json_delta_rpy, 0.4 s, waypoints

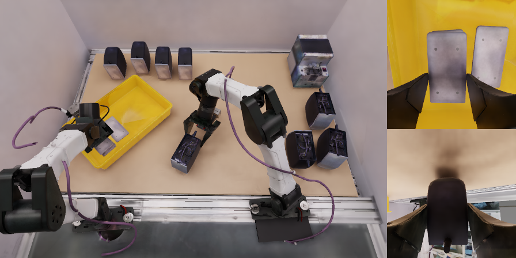R 254 -26 64, -43 26 -87, -54 -84 2, 61. L 289 348 54, 45 39 -80, 68 -73 3, 60. Camera -117 -5 842, 47 -2 -88, -6 -100 -1

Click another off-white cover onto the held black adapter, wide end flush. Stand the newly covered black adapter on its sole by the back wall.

{"right": {"position": {"x": -0.2, "y": -0.1, "z": 0.1}, "rotation": {"roll": 0.1, "pitch": 0.0, "yaw": 0.1}, "grip": 0.45}, "left": {"position": {"x": -31.5, "y": -41.4, "z": 90.8}, "rotation": {"roll": 3.5, "pitch": 2.3, "yaw": -11.0}, "grip": 0.45}}
